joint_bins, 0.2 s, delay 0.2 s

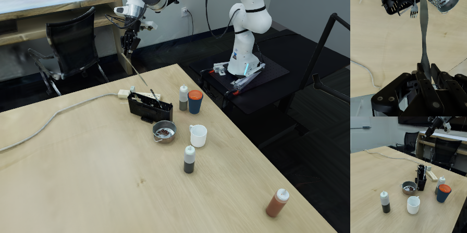R joints 6 13 -17 -109 49 136 -53, 701 -48 371, 46 38 -80, -25 92 29, 21. Camera 1013 934 964, -36 -61 -70, -86 50 0

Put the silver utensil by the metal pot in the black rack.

128 129 131 122 140 136 114 1
